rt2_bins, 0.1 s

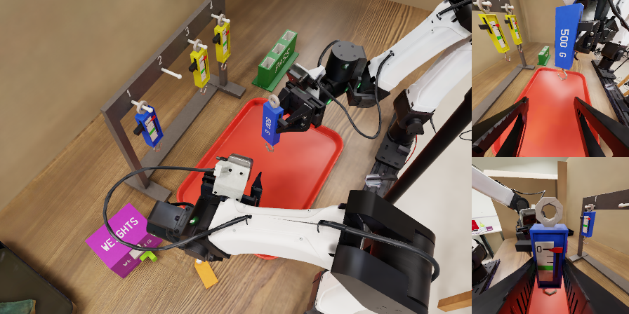R 257 20 233, 36 93 3, 93 -36 -8, 36. L 265 131 189, 18 -94 -31, -98 -20 3, 65. Camera 110 415 794, 26 -44 -86, -86 -51 0

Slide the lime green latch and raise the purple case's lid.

0 131 129 127 127 128 122 185 129 132 125 129 131 135 75
